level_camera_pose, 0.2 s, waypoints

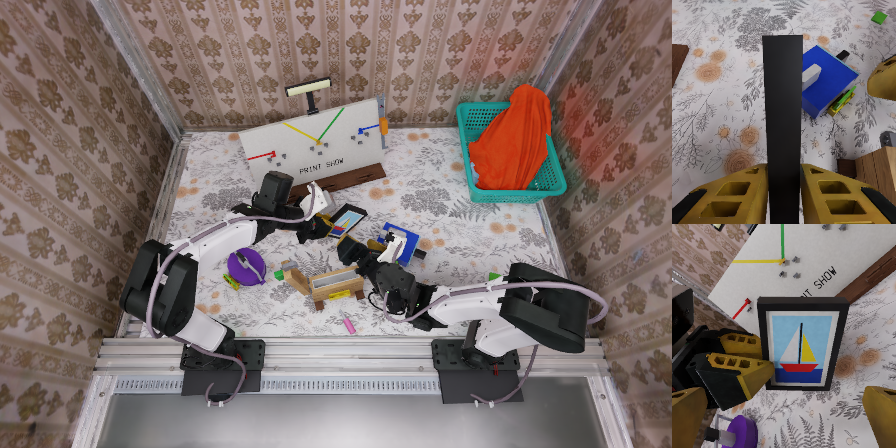R 34 793 402, -44 17 88, 67 72 19, 90. L -38 812 464, 77 60 22, 34 -9 -94, 16. Camera 949, -2 87 49, 100 3 0
R508698350456517588567572519090 L490703366577560522534491406016

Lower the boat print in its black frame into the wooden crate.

R515704342461534586579560512091 L489703364566574515533491406000
